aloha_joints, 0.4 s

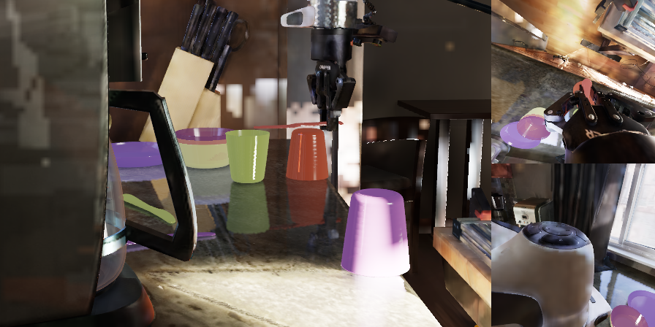R joints -9 -16 -38 -149 -12 137 -60, 300 -303 91, 0 0 -100, -37 93 0, 21. Camera 479 1007 271, -2 -98 -19, -100 2 0
[-0.152, -0.275, -0.659, -2.596, -0.201, 2.392, -1.041, 0.24]

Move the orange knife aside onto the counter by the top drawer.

[-0.153, -0.331, -0.641, -2.561, -0.223, 2.302, -1.062, 0.00]
